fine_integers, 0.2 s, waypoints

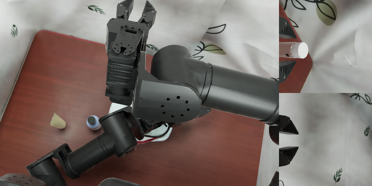R 512 100 445, 85 5 -52, -5 100 3, 29. L 450 -154 96, 67 -66 -34, -70 -71 0, 51. Camera 156 7 1018, 26 7 -96, 25 -97 0
51194,9999,44549,-313,21234,568,2911,45007,-15408,9638,20972,-8593,14709,5057

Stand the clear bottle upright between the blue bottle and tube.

51177,10002,44576,-303,21231,579,3000,45779,-16178,9108,20954,-8611,14723,5138
